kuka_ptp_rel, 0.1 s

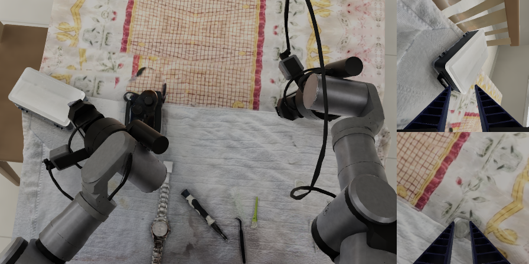R joints -73 -22 57 -13 -86 50 -125, 568 -188 12, 33 22 -92, 56 -83 0, 27. L joints -29 18 -27 -91 -28 94 -75, 469 301 85, 45 65 -61, 49 39 78, 42. Camera 147 -8 1104, 29 3 -96, 10 -100 0

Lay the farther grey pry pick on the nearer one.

R: PTP_REL {A1 -0.18, A2 -0.03, A3 0.00, A4 -0.04, A5 0.00, A6 0.33, A7 0.05}
R: GRIP(22.3)
L: GRIP(42.2)
